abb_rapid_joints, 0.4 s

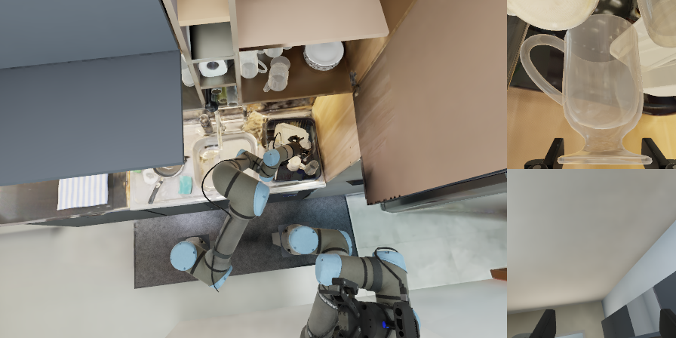R joints -103 -34 -102 37 143 91, -119 -154 1050, 28 74 61, 96 -22 -18, 88. L joints -126 -144 -96 23 66 196, 500 -402 206, 35 -74 -58, 90 44 0, 69. Camera 43 -47 1572, 25 -3 -97, -12 -99 0
T_ROB_R: MoveAbsJ [-102.7,-34.2,-102.3,37.4,143.1,91.0], vmax, fine, tool0;
T_ROB_R: g_MoveTo 87.6;
T_ROB_L: MoveAbsJ [-126.1,-144.1,-96.1,22.6,66.0,196.3], vmax, fine, tool0;
T_ROB_L: g_MoveTo 69.2;

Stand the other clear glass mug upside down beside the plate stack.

T_ROB_R: g_MoveTo 87.3;
T_ROB_L: MoveAbsJ [-126.1,-140.5,-96.9,20.3,65.9,196.4], vmax, fine, tool0;
T_ROB_L: g_MoveTo 29.1;
